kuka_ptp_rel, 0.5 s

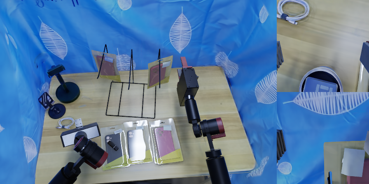R joints 116 -95 -102 -80 -21 19 112, 622 -178 294, 99 11 -3, -3 1 -100, 70. L joints -84 -105 142 -109 49 104 -54, 386 249 120, 47 28 -84, 39 -92 -9, 70. Camera 62 -16 1005, 51 2 -86, 4 -100 0

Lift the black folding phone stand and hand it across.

R: GRIP(69.2)
L: PTP_REL {A1 -13.67, A2 0.01, A3 -5.56, A4 26.55, A5 -0.86, A6 -1.79, A7 -25.61}
L: GRIP(69.9)
